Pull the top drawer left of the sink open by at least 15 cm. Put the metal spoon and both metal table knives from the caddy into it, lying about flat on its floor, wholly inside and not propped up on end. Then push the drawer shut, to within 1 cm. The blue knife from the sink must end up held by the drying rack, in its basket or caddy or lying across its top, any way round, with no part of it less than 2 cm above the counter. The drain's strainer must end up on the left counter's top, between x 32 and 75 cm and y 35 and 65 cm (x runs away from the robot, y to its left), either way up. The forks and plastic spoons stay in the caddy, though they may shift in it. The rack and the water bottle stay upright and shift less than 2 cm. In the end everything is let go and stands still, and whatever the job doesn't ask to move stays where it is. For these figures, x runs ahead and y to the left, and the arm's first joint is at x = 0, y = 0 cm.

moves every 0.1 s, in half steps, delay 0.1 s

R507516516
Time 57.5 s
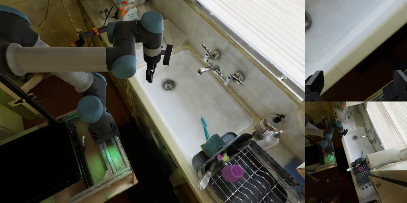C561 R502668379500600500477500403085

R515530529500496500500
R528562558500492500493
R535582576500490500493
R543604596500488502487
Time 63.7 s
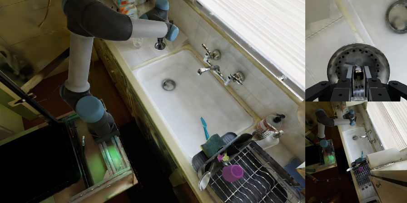C561 R512715485500600500498500400012

R453550589
R472570550
R492566513
R495546507
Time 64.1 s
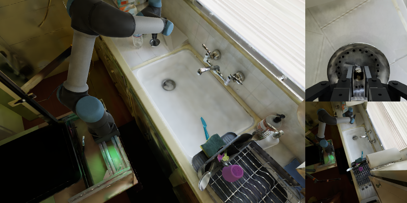C561 R506725497500600500498500400012

R496520501500500500522
R496510499500500500522
R498502502500500500522
R498500502500500500514
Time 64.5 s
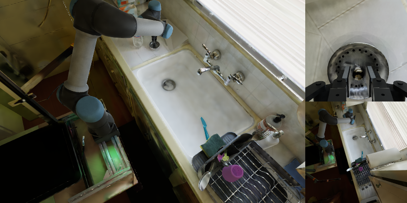C561 R506728497500600500498500400031

hold
hold
hold
R498476500
R500454500
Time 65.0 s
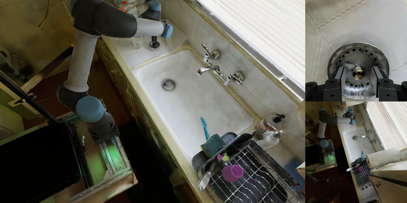C561 R506728497500600500498500400033

R475430479499510514500
R450420460499520528500
R415430435499536549500
R400446428499544559500
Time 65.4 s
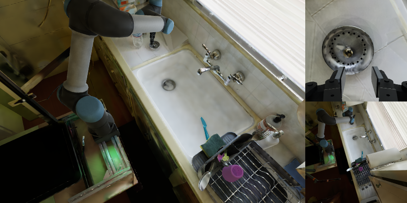C561 R498715491485599500488498401033

R387464428499548569500
R388464436499546571500
R384468448499544571505
R380468455497542571505
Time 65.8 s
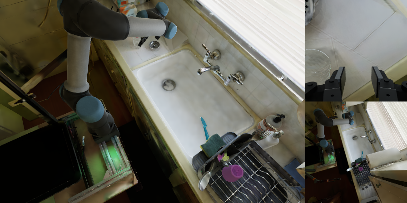C561 R477710479445583509463486408034

R376468465497542571506
R376466469497540573500
R372466476497542573500
R371468482497540573500
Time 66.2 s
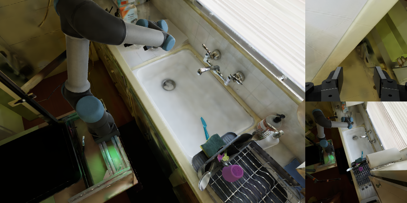C561 R454705473418552525453464420040

R370472490495542570500
R373476494495544568500
R374490501490548565500
R377500505488552563500
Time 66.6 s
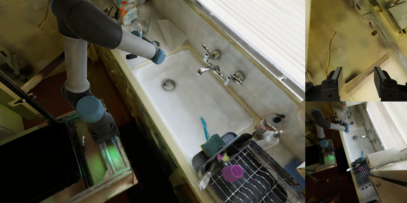C561 R430701471413515548454440435040

R384534511480556553506
R399550516477556545506
R433550512479540527506
R450576517471538511500
